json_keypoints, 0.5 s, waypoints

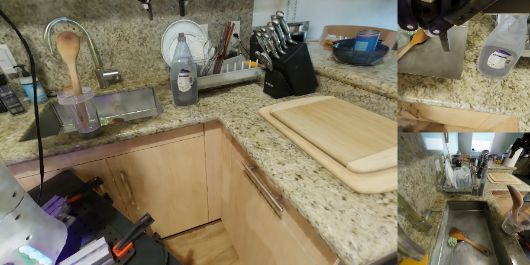R 515 15 335, 9 14 -99, 88 -48 2, 89. Camera 54 -431 363, 66 52 -55, 59 -81 -6
{"arm": {"points": [503.9, -1.2, 453.1, 467.5, 41.3, 333.9, 563.1, -10.6, 335.8]}}

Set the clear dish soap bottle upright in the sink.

{"arm": {"points": [669.6, 25.9, 439.1, 613.3, 64.8, 326.5, 722.0, 69.0, 326.2]}}
